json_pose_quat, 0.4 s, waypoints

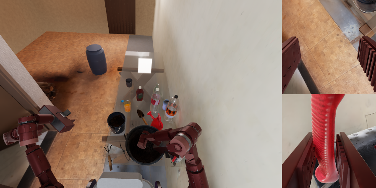R 272 -338 188, -26 -77 -58, 24 53 -81, 16. L 382 367 473, 56 -2 -83, -53 -78 -33, 51. Camera -41 -58 1160, 68 -1 -73, 2 -100 3
{"right": {"position": [0.272, -0.338, 0.188], "rotation": [0.061, -0.170, -0.873, 0.453], "gripper": 0.016}, "left": {"position": [0.382, 0.367, 0.473], "rotation": [0.086, -0.901, 0.320, -0.280], "gripper": 0.051}}

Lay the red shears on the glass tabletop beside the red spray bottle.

{"right": {"position": [0.273, -0.338, 0.205], "rotation": [0.058, -0.169, -0.874, 0.451], "gripper": 0.007}, "left": {"rotation": [0.085, -0.902, 0.318, -0.280]}}
